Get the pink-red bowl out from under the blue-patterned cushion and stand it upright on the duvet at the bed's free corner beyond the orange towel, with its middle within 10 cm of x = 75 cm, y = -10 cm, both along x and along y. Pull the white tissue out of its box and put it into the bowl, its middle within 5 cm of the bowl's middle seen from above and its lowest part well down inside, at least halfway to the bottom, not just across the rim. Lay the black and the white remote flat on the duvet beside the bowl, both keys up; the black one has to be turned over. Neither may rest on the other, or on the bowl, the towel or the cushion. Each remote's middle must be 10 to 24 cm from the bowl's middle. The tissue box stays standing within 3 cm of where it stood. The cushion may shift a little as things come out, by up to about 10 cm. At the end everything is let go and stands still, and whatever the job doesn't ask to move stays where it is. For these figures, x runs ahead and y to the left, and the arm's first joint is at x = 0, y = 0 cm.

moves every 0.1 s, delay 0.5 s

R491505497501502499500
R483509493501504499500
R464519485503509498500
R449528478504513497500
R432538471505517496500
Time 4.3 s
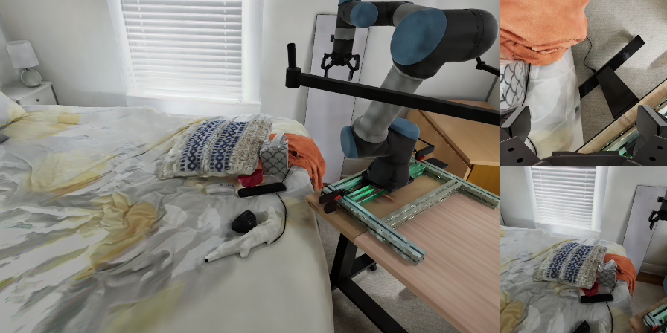C533 R588598561501600499599499485085

R420545465506520495500
R412550461507522494500
R407552458507523494500
R405554457508524494500
R404554456508524494500
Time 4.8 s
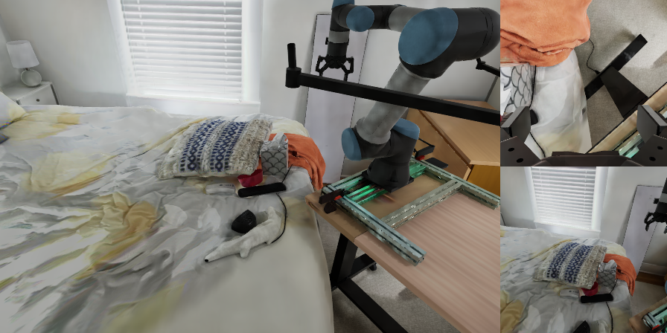C533 R581601559502600501598498479085

R404554456508524494500
R404554456508524494500
R404553457508524494500
R404553457508524494500
R404553457508524494500
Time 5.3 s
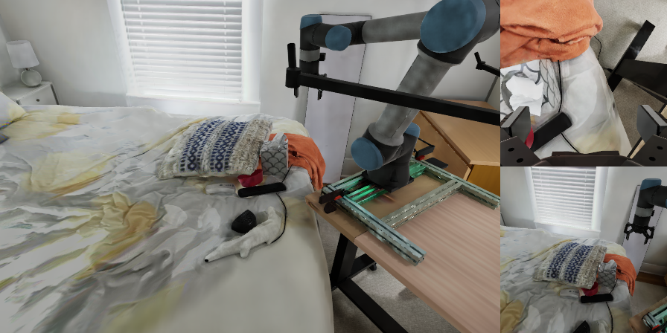C533 R552616547509599507589495455085

R403554457508524494500
R403554457509524494500
R404554457509524494500
R404554457509524493500
R405555458508524493500
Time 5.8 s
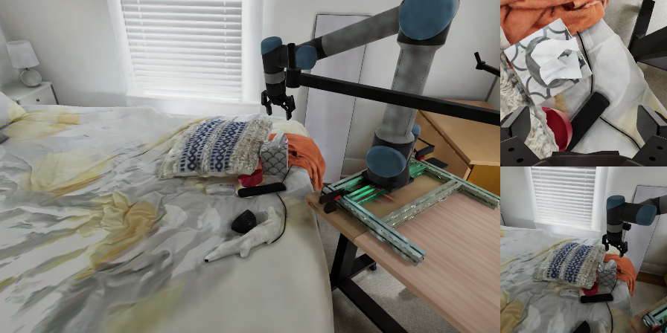C533 R526630536517598511576494435085

R406558461508523493500
R408561465508522492500
R412566471509520491500
R416571477509519490500
R423571483509516490500
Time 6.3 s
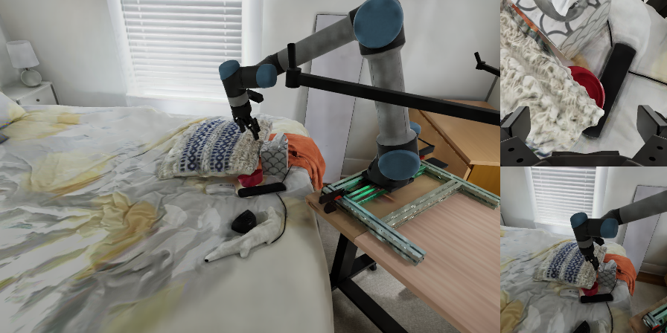C533 R496646524526595514557497418085

R429571487509515490500
R443561490507511492500
R455551493506509493500
R471535495504506495500
R483523496502504496500
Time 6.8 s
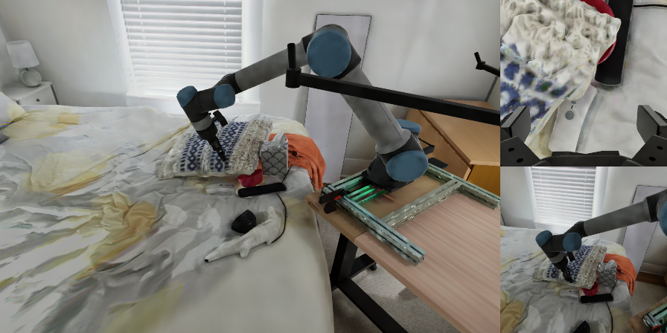C533 R468663515537592515537500407085

R492513497501502498500
R497508498
R500505498
R501504499
R501503499
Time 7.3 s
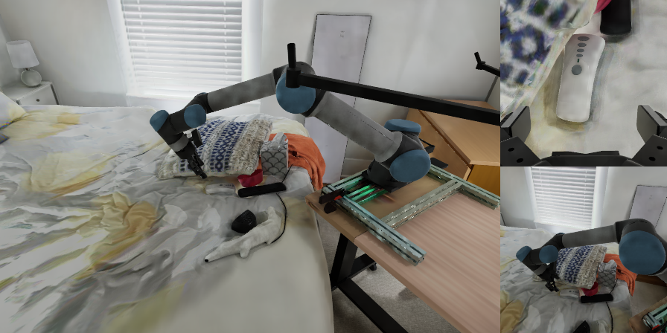C533 R451680512546587517526505404085

R501502499
hold
hold
hold
hold
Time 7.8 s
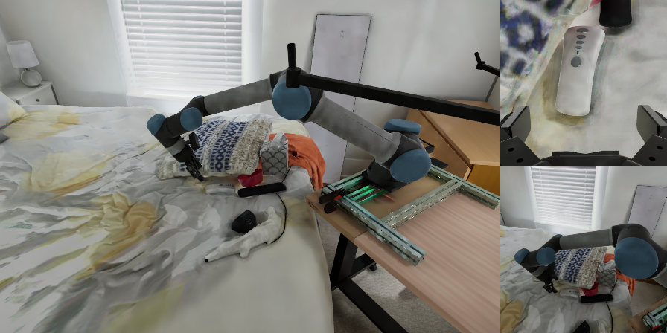C533 R449682512547587517525505403085

R503509504501500498477
R506519508501500497477
R512537514502500495477
R516550519502501493490
R520554521502501494489
R524554521501501495500
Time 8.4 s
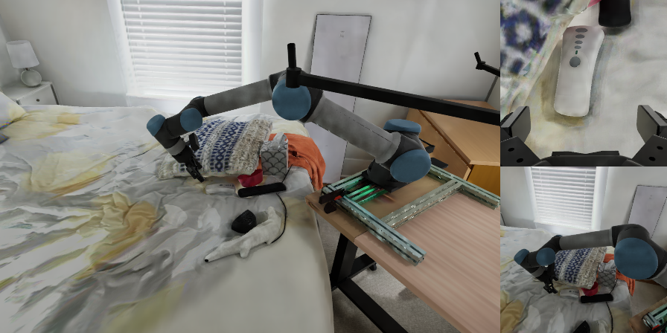C533 R449683512547587517525505403085

R523545517501500497500
R521537513
R516525509
R511516506
R507509505
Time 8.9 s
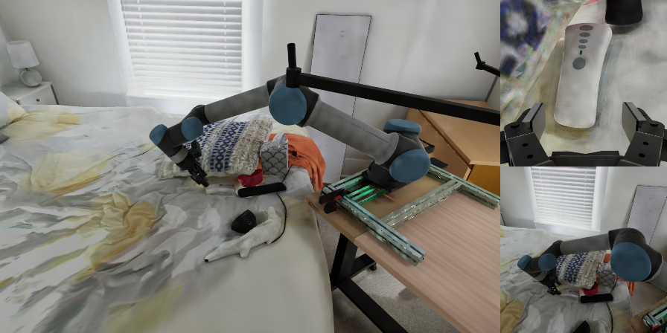C533 R452693515551584518525505403062

R504504504
R502501504
R501500504
R500499503
R499498502
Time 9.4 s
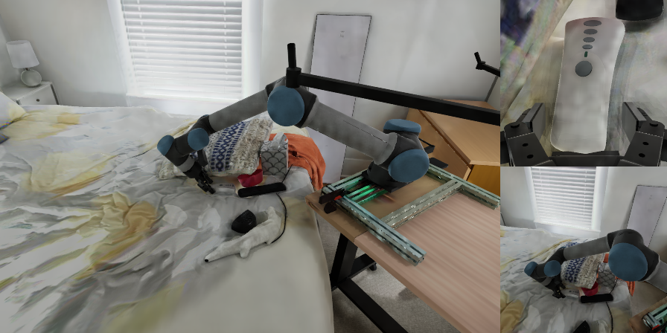C533 R458704518553583518525505403062

R499498501
R499498500
R499498500
R499498499
R499498499
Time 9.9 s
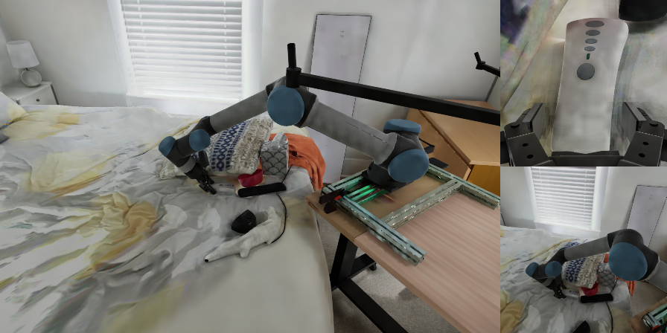C533 R459705519553583518525505403062

R499498499
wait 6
R500501499500500500460
R500501499500500500460
R500501499500500500460
hold
R500501500500500500460
R500501500500500500460
R500501500500500500460
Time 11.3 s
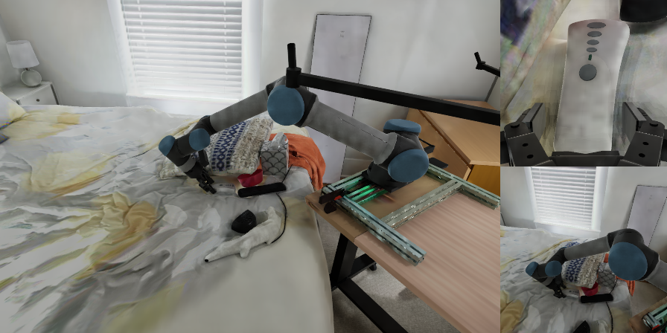C533 R459704519553583518525505403062

R500501500500500500460
hold
hold
hold
hold
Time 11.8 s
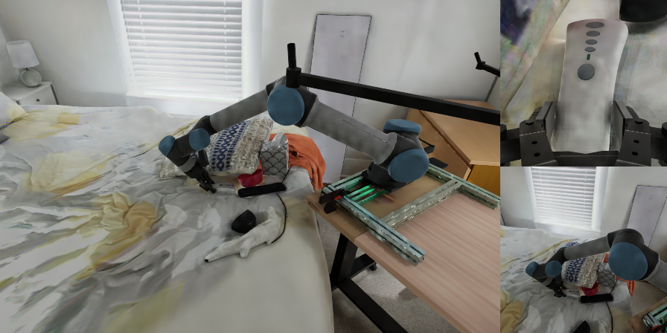C533 R459704519553583519525505403046

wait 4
R497492497
R493484494500501500490
R489475480500509500490
R485468467500517500490
R488455454500527500490
R493444445499534500490
R504432454498538500490
R513421466498540501490
R522411486497543503490
R530405503497545504490
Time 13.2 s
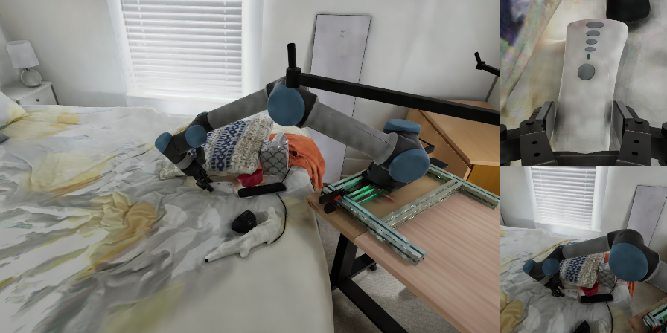C533 R456699515554583515519506402046

R536412527497545504490
R540422546497545503490
R542439568498543502490
R543453585499541502490
R544464596500540501490
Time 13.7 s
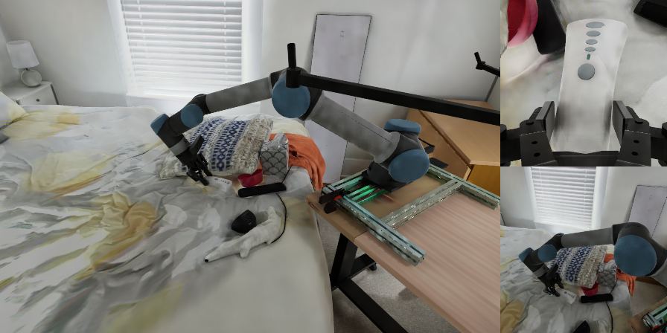C533 R457680503554584492481504402046

R544471602500539501490
R544474606500539500490
R544477607500540500490
R544479608500541500490
R544482609500543500490
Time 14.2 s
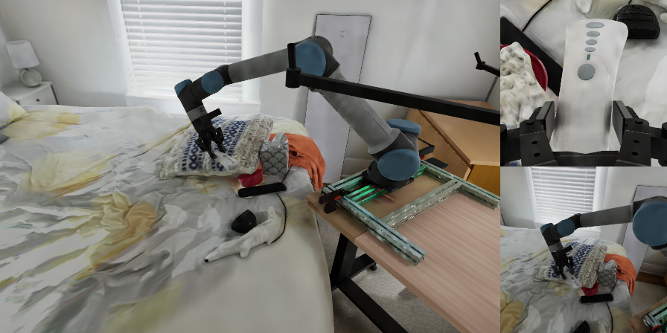C533 R469657520541585466436500423046

R543485610499545501490
R543488610499548501490
R542492611499550501490
R541495611499552501490
R541498612499554501490
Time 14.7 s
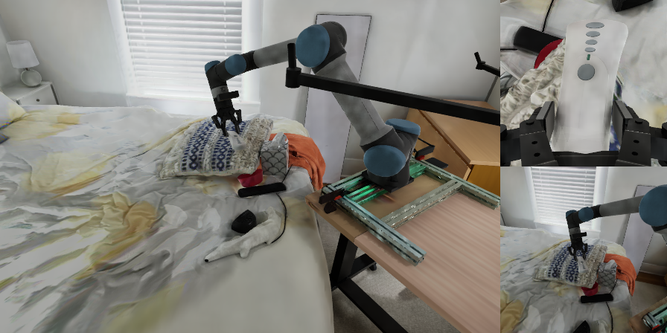C533 R481652549526585454412500452046

R541500612499555501490
R541501613499556501490
R541502613498557501490
R541503613498557501490
R541504613498557501490
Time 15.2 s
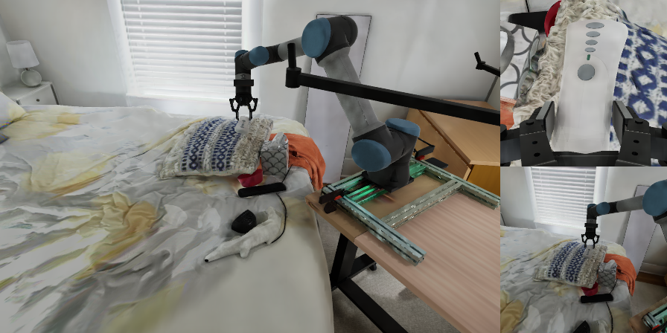C533 R492649582500584446400500500046

R541512611498555500490
R542520609497554500490
R540539597497549499490
R538556587496544499490
R534569570496536499490
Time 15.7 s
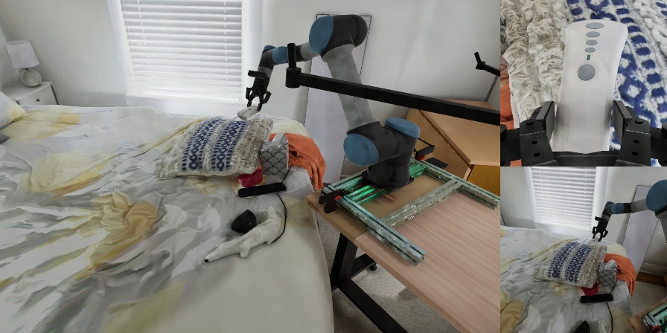C533 R505650619467584457420499560046

R530578557496529499490
R525570541496522499490
R520561530497516499490
R514542519497511499490
R509526512498506499490
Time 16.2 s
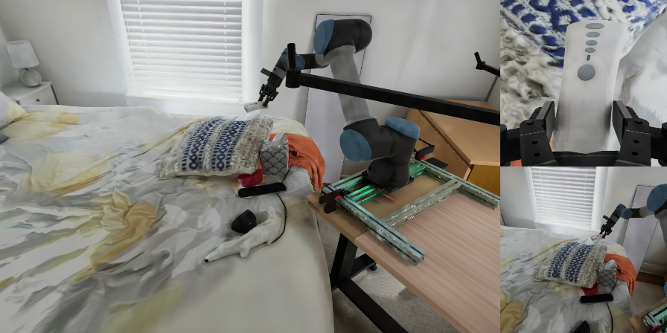C533 R515658647451583475456501590046

R506514507499504499490
R504507504
R504503503
R503501502
R503501501
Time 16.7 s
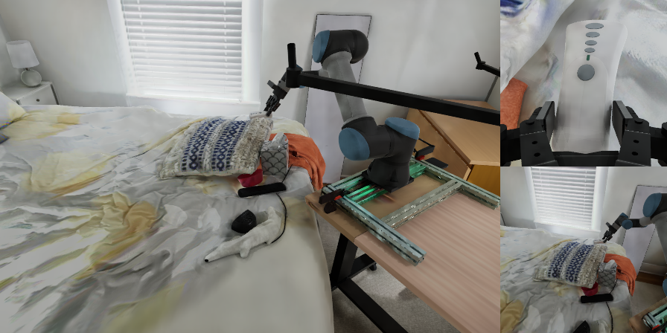C533 R521677659447583484477505597046

R502500501
hold
hold
hold
hold
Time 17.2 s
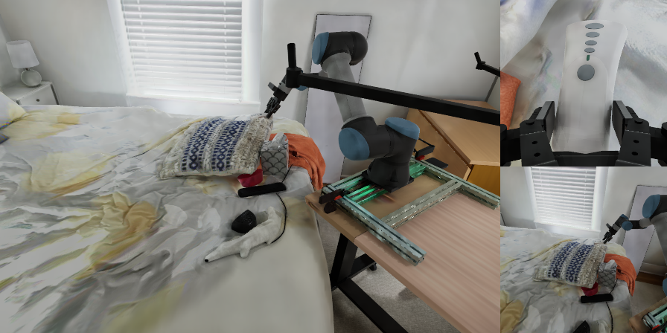C533 R522679661447583485480505598046

hold
R499509499500499501490
R499518498
R499529498501500502490
R498537499501500503490
R499536499
R499533499
R499523499
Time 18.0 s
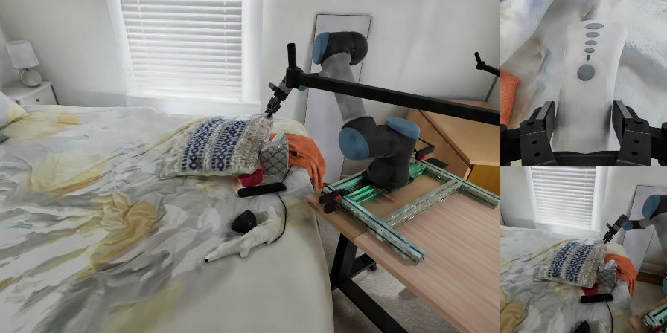C533 R522680661447584485480505598046

R499515499
R499509500
R500505500
R500502500500500500516
R500500500500500500516
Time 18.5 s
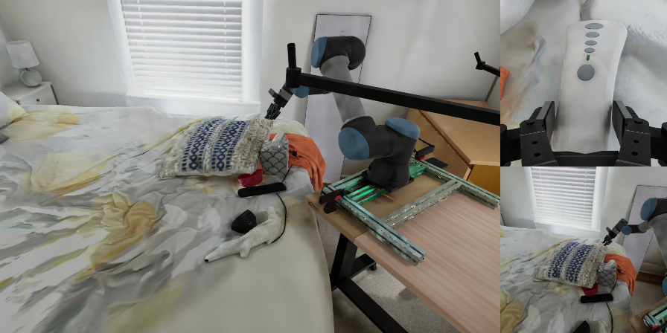C533 R522690661445582485480504598046

R500499500500500500516
R500498500500500500516
R500498500500500500516
hold
hold
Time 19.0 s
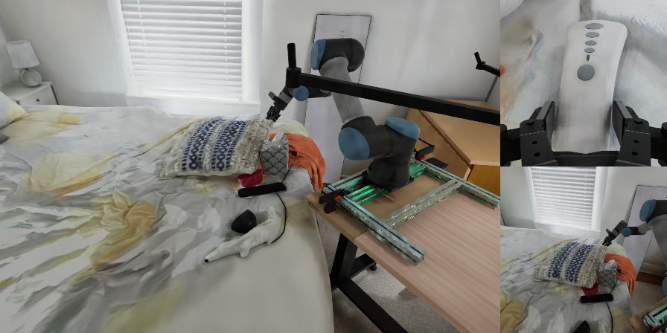C533 R522693660445582485480504598046

hold
hold
hold
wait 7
R502491500
R504481500
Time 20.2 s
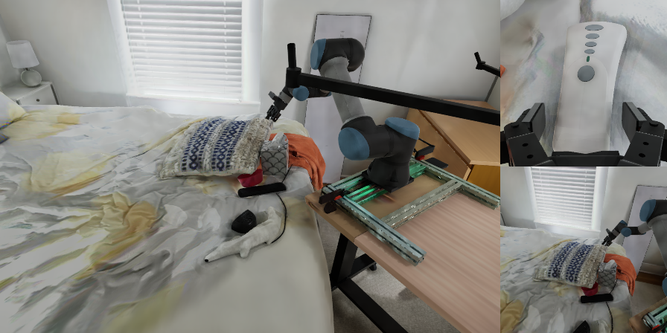C533 R522692660445582485480504598062

R509462494500502499500
R514447488501503498500
R521433472502506496500
R527424459503508495500
R530423442504509494500
R532425430504509493500
R530436416504507494500
R529447406503504494500
R526459398502502495500
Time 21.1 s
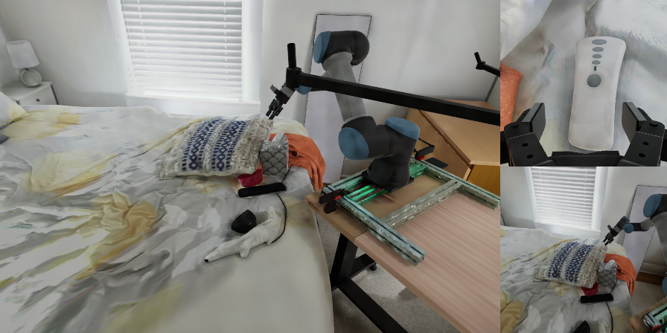C533 R525680658446583487482504598062

R524467392502500495500
R522472389501498495500
R522475388501498495500
R521476387501497495500
R520478387501497495500
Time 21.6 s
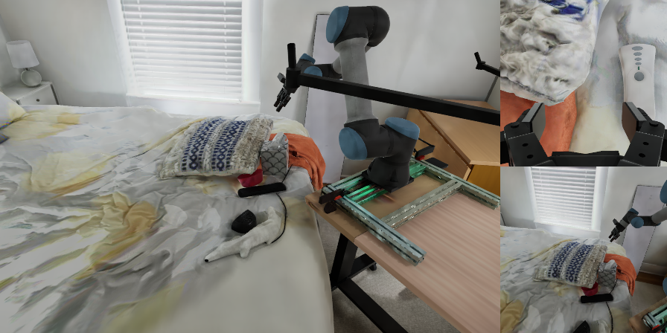C533 R535657633451587495490501600062

R517481386501496496500
R515485385501496496500
R510491385501496497500
R506496386502496498500
R501502387502496499500
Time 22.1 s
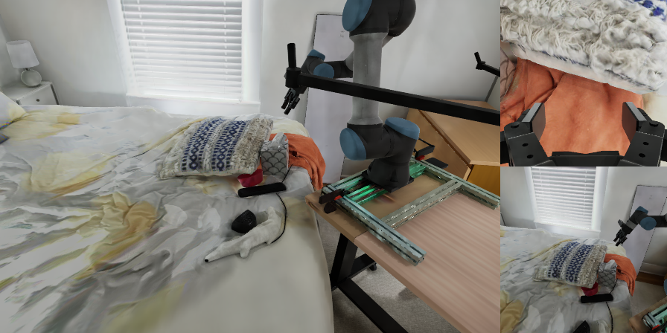C533 R541649603455589495489500599062

R496507388503495499500
R492511390503495500500
R490515390504495500500
R487519395504495501500
R486523400504495502500
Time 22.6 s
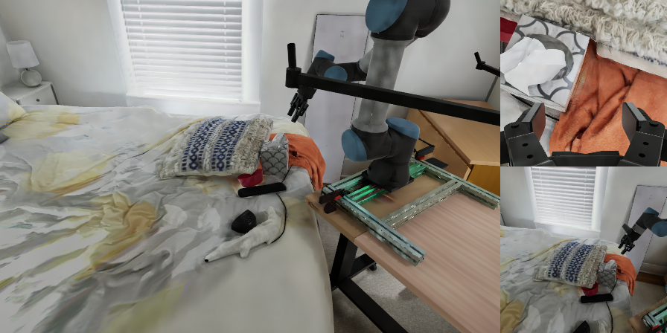C533 R545645569459591495485499599062

R480536418502496504500
R475548434501496506500
R471564453499497510500
R468577468498498512500
R473582478496498515500
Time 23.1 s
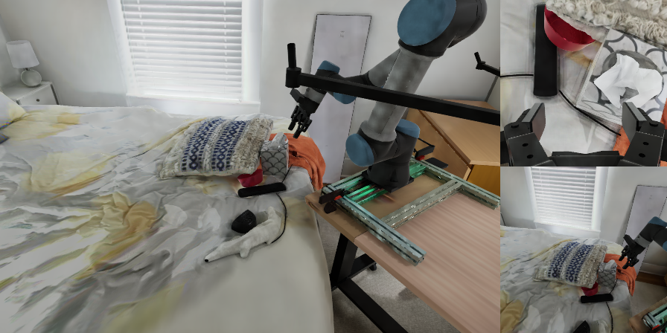C533 R542649533459591496479495598062

R479584485496498516500
R486574489496499515500
R491564491496499514500
R496545493497499510500
R498529495498499506500
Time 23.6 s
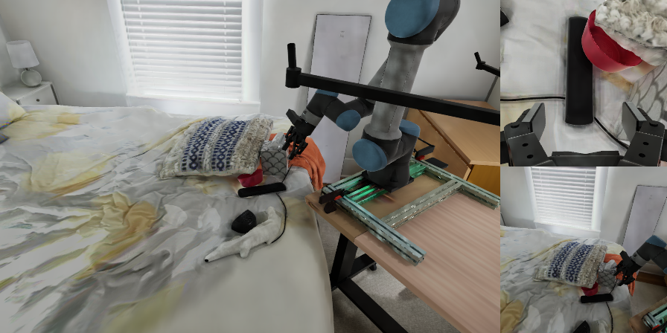C533 R535663519453588495477493597062

R500516496499500503500
R500508498
R500504499
R499502500
hold
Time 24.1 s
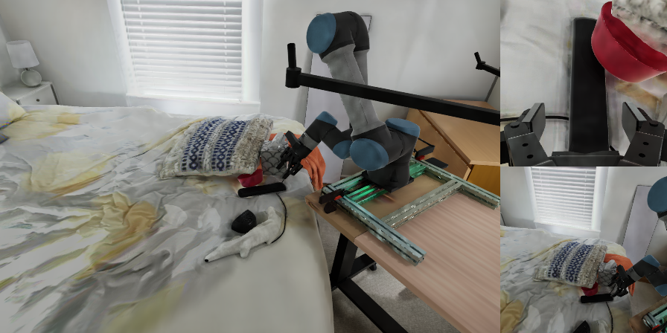C533 R530684516441580492477493597062

hold
hold
hold
hold
hold
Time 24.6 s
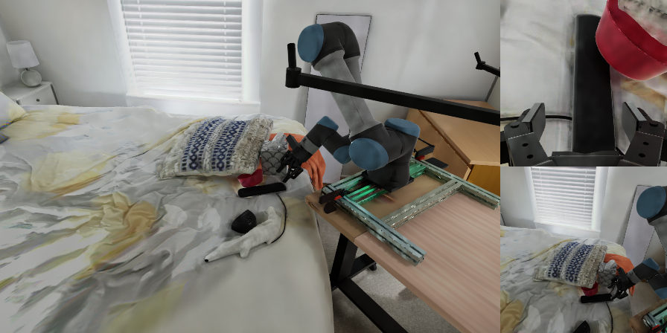C533 R530686515439579491477493597062

hold
R500508501
R499517503
R498529506
R497540508500501501500
R497540508
R498538507
R499534506
R500530504
R500521503
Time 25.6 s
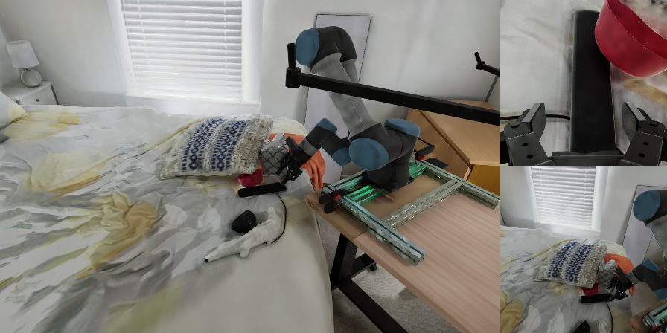C533 R530690516439579491477493597062

R501514502
R501508502
R501504501
R501502501
hold
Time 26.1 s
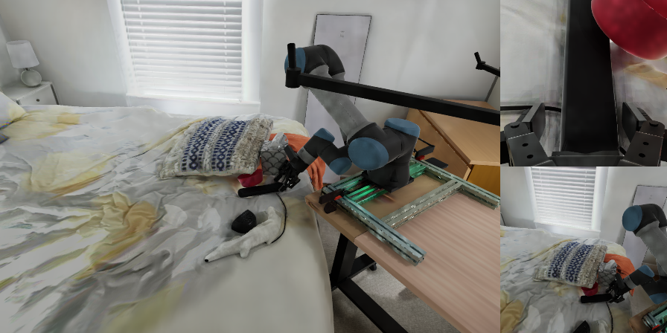C533 R529701518439578492478493597062

hold
hold
hold
hold
hold
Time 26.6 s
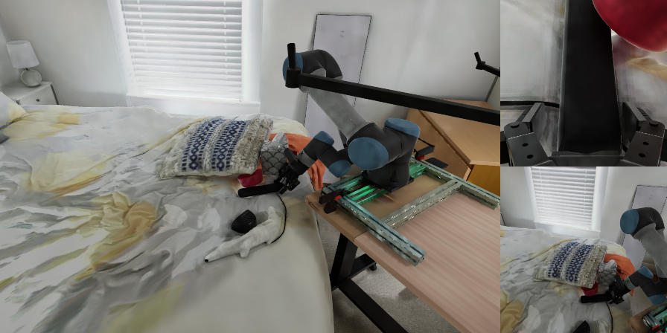C533 R529703518439578492478493597062

R500500500500500500460
R500500500500500500460
R500500500500500500460
hold
R500500500500500500460
R500500500500500500460
